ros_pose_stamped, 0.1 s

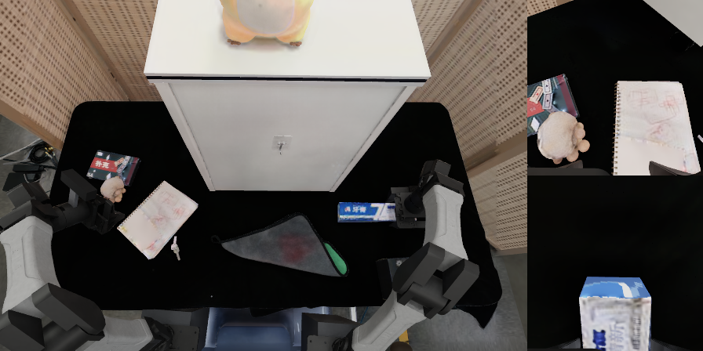R 398 -405 19, -1 -14 -99, -100 -5 2, 74. L 325 427 103, 58 -41 -70, -54 -84 5, 74. Camera 149 -8 901, 37 1 -93, 7 -100 1
right_pose: {position: {x: 0.3980, y: -0.4049, z: 0.0187}, orientation: {x: 0.725, y: -0.685, z: 0.045, w: 0.054}}
right_gripper: {position: 0.0740}
left_pose: {position: {x: 0.3248, y: 0.4268, z: 0.1033}, orientation: {x: 0.888, y: -0.250, z: 0.364, w: 0.128}}
left_gripper: {position: 0.0740}

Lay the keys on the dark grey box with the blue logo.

right_pose: {position: {x: 0.3957, y: -0.4025, z: 0.0528}, orientation: {x: 0.729, y: -0.681, z: 0.047, w: 0.056}}
right_gripper: {position: 0.0739}
